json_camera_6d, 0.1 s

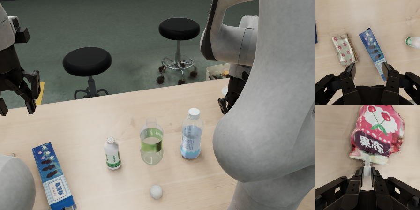R 248 55 904, -10 93 35, -95 0 -30, 15. L -317 6 616, 0 78 62, 100 -5 7, 52. Camera 629, 0 -79 -62
{"right": {"position": [0.248, 0.055, 0.904], "rotation": [0.278, 0.364, -0.889, -0.955, 0.005, -0.297], "gripper": 0.015}, "left": {"position": [-0.317, 0.006, 0.616], "rotation": [-0.084, -0.620, 0.780, 0.996, -0.050, 0.067], "gripper": 0.052}}

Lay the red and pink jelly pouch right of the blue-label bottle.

{"right": {"position": [0.247, 0.054, 0.901], "rotation": [0.278, 0.372, -0.886, -0.955, 0.010, -0.295], "gripper": 0.042}, "left": {"position": [-0.317, 0.006, 0.616], "rotation": [-0.082, -0.619, 0.781, 0.997, -0.049, 0.066], "gripper": 0.052}}
